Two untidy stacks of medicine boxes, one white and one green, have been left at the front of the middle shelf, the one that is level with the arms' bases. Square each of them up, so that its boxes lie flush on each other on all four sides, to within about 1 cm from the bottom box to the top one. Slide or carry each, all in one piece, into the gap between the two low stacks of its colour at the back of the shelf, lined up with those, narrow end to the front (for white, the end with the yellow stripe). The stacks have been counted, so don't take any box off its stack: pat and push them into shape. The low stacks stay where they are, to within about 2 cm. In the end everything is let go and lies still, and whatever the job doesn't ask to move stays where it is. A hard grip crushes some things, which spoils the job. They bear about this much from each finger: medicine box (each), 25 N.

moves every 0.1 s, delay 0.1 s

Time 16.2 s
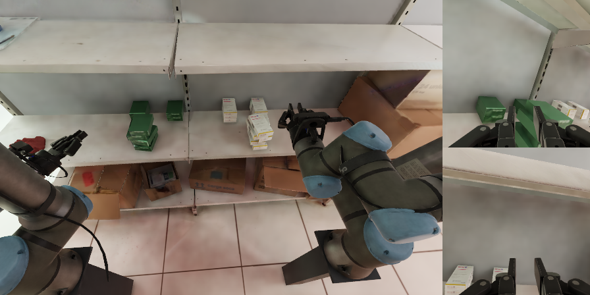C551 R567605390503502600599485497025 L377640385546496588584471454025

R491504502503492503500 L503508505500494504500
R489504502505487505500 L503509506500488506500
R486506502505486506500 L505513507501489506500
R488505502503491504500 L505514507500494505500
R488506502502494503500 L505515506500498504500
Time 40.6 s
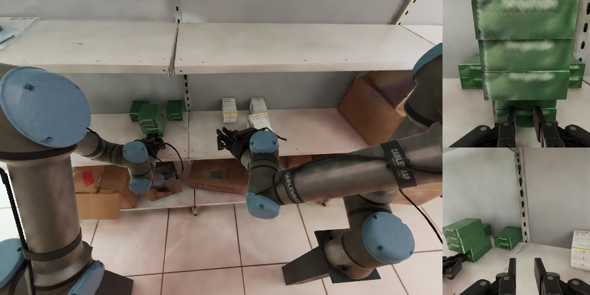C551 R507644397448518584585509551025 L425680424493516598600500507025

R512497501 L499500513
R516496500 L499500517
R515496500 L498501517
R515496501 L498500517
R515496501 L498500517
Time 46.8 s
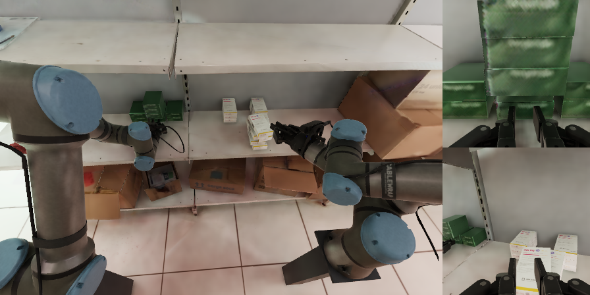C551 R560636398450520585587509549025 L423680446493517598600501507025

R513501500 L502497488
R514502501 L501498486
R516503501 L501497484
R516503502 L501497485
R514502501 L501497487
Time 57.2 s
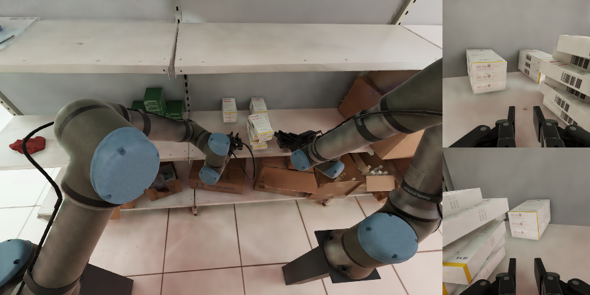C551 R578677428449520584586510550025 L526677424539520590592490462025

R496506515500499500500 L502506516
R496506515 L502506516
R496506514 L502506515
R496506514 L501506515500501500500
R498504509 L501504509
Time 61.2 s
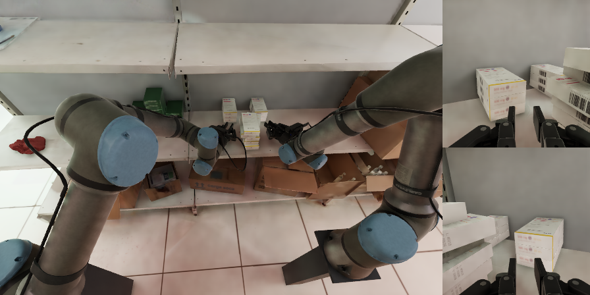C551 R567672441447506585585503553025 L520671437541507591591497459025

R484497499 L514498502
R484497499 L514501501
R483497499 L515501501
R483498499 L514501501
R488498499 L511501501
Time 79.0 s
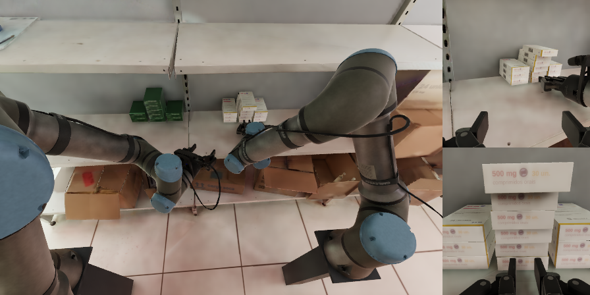C551 R542681450493519598600500507025 L492664391541517590591491460087

R500488490503500501500
R499479496507500501500
R499471501509500501500
R500471501510500501500
R499480506506500501500
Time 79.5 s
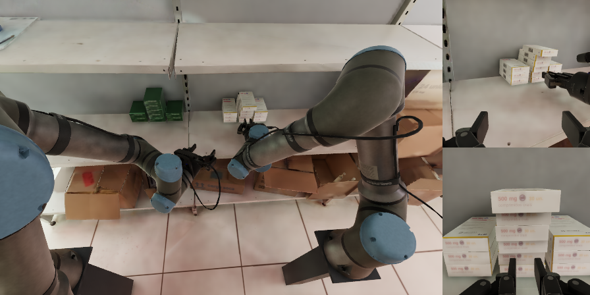C551 R543673447493510599600500507025 L492664391541517590591491460087

R498490512
R498497517
R499499513
R500500510
R499500508
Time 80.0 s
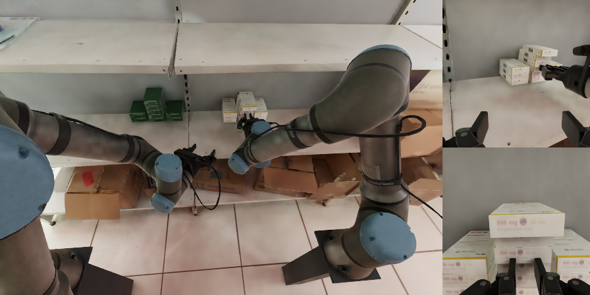C551 R542670453493507599600500507025 L492664391541517590591491460087

R499500506
R499500504
hold
hold
R500500494
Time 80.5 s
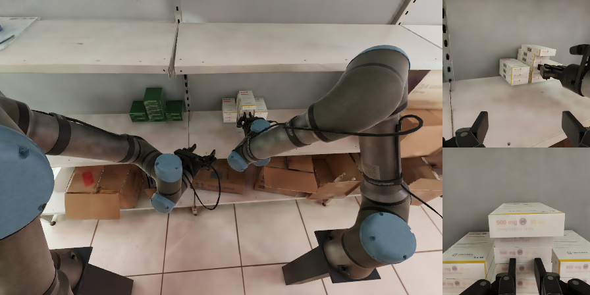C551 R542670454493507599600500507025 L492664391541517590591491460087

R501500488
R501499483
R501497484
R500497486
R501497486
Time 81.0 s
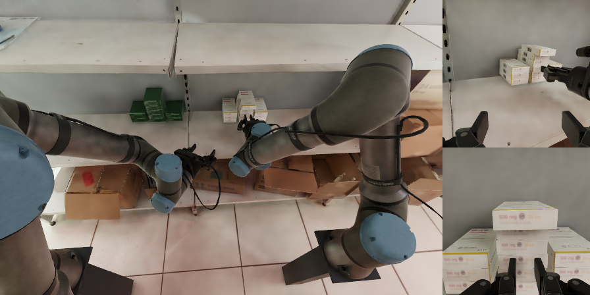C551 R543671448493507599600500507025 L492664391541517590591491460087

R500498485
R501498483
R500498483
R501497486
R500487492502500500500
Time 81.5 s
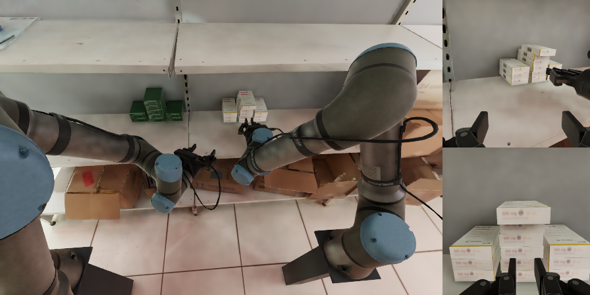C551 R543670442493507599600500507025 L492664391541517590591491460087

R500478497504500501500
R499470500506500501500
R499471500506500501500
R499480506504500500500
R499491510
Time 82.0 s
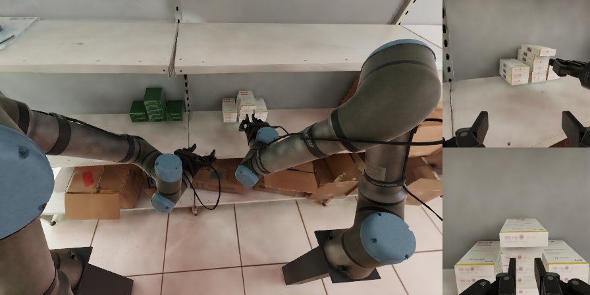C551 R543660441493500600600500507025 L492664391541517590591491460087

R499498514
R499499512
R499499511
R499499510
R499500509
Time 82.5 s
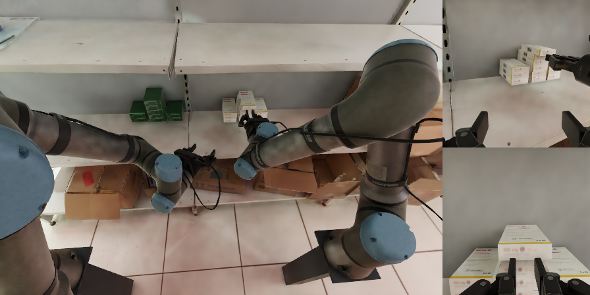C551 R542659447493500600600500507025 L492664391541517590591491460087

R499500508
R499500507
R500500507
R500500506
R500500506
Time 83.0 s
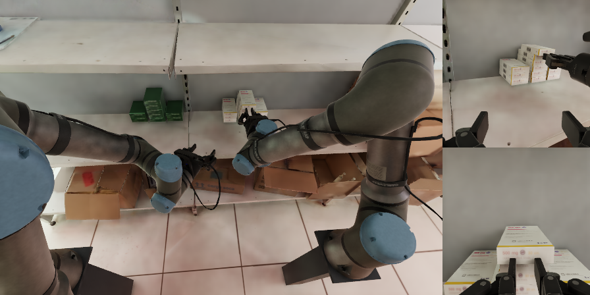C551 R542659450493500600600500507025 L492664391541517590591491460087

R499500505
R500500505
R500500504
R500499504
R499499503
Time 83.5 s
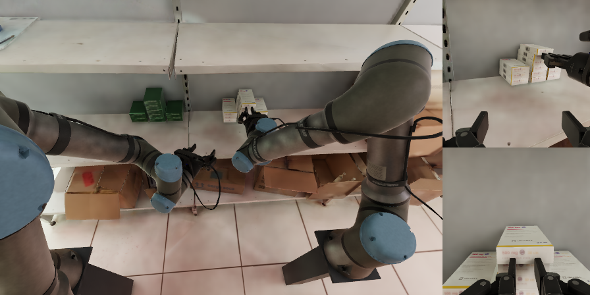C551 R542659452493500600600500507025 L492664391541517590591491460087

R499500503
R500500502
R500500502
R500500502
R499500503
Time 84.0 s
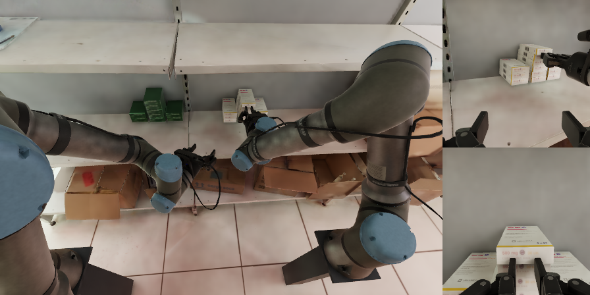C551 R542659453493500600600500507025 L492664391541517590591491460087

R500500503
R500500503
R500500503
R499500503
R500500503
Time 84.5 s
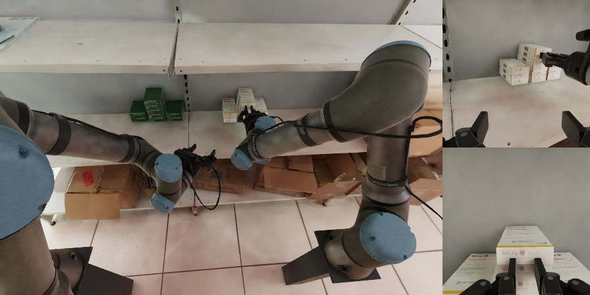C551 R542659454493500600600500507025 L492664391541517590591491460087

R500500502
hold
hold
hold
R501492487497500500540
R502483473494500500540
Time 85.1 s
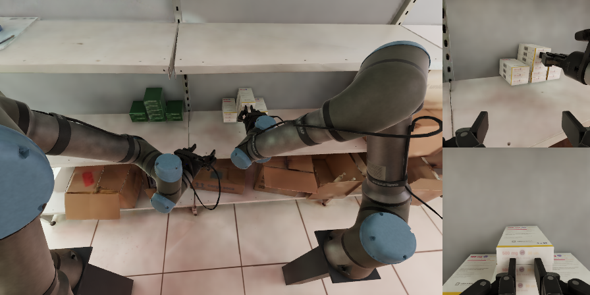C551 R542659454493501600600500507025 L492664391541517590591491460087

R502475462492500500540
R502475462492500500540
R503476462492500500538
R503476462492500500526
R503476462492500500514
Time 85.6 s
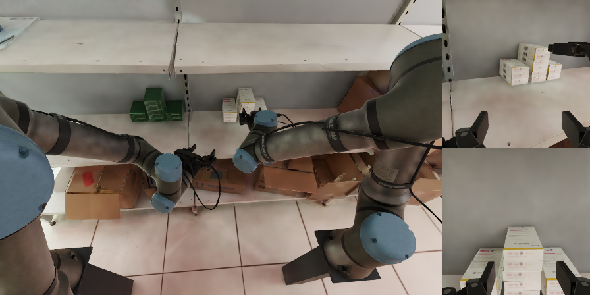C551 R543649437493514599600500507086 L492664391541517590591491460087

R503476462492500499500
R502484476495500500500
R501492489
hold
hold
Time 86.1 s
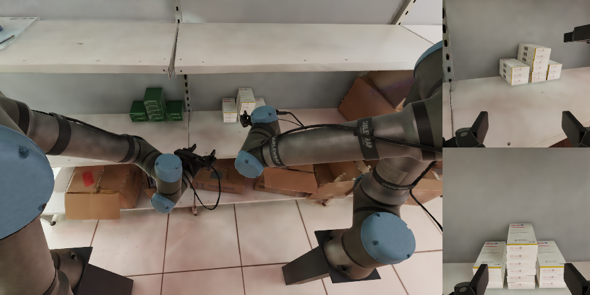C551 R544643427493521597600500507087 L492664391541517590591491460087

hold
hold
hold
hold
hold
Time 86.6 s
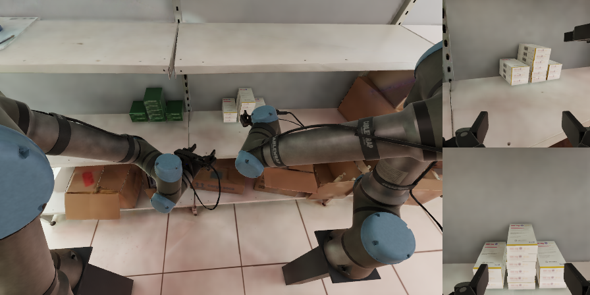C551 R544643427493521598600500507087 L492664391541517590591491460087

hold
hold
hold
hold
hold
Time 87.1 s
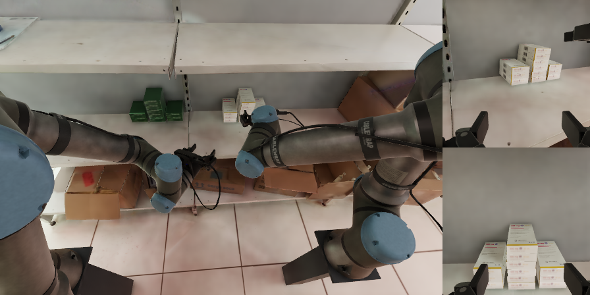C551 R544643427493521598600500507087 L492664391541517590591491460087

hold
hold
hold
hold
hold
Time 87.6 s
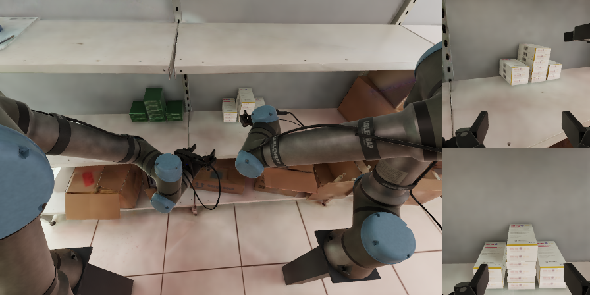C551 R544643427493521598600500507087 L492664391541517590591491460087

done
